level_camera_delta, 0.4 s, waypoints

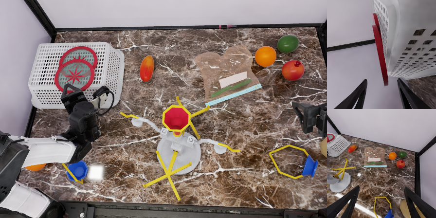R 316 557 261, -24 58 78, 96 0 29, 94. L -361 724 394, -51 16 84, -1 98 -19, 63. Camera 850, -7 91 41, 100 7 0

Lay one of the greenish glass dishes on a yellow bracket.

R500500500500500500501 L509489511504504497501
